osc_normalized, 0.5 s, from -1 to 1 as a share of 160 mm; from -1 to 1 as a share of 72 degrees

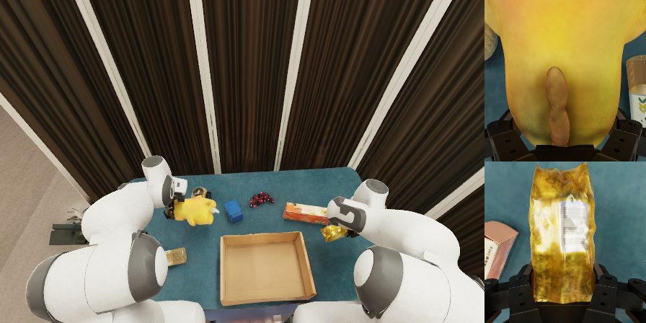R 366 -427 155, 1 0 -100, -96 -28 -1, 47. L 443 327 189, -1 0 -100, -100 -3 1, 72. Camera -75 12 1107, 66 1 -75, 0 -100 -1

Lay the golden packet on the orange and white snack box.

[0.257, 0.242, 0.003, 0.001, 0.003, -0.112, -0.09, -0.191, -0.297, 0.012, -0.001, -0.005, -0.009, 0.25]
